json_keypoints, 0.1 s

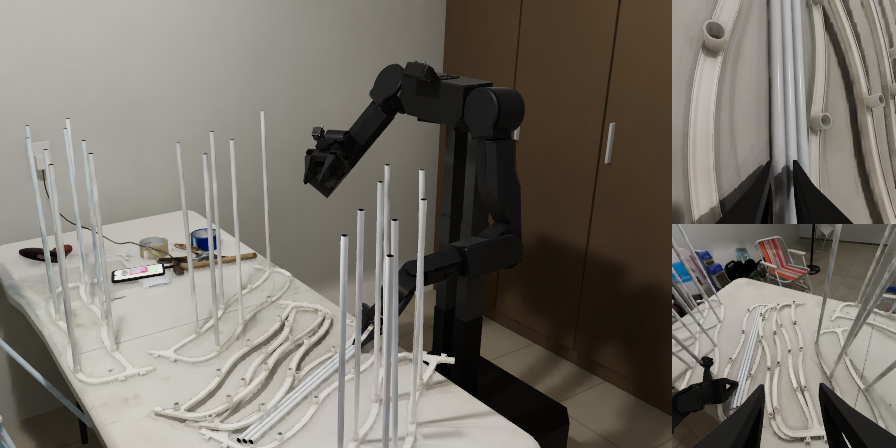R 417 -38 387, 77 45 -45, 49 -87 -4, 41. L 447 216 24, 65 -11 -75, 36 -82 43, 16. Camera 1376 1486 921, -53 -78 -34, -83 56 0
{"right": {"points": [325.2, -91.9, 441.7, 402.4, -11.0, 388.5, 432.4, -64.5, 386.0]}, "left": {"points": [369.1, 228.9, 114.3, 453.3, 200.7, 31.5, 440.1, 230.4, 15.9]}}

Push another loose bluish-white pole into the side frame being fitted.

{"right": {"points": [325.2, -92.0, 441.7, 402.3, -10.9, 388.4, 432.4, -64.7, 385.9]}, "left": {"points": [362.3, 228.7, 107.3, 444.7, 200.9, 22.8, 431.6, 230.1, 7.7]}}
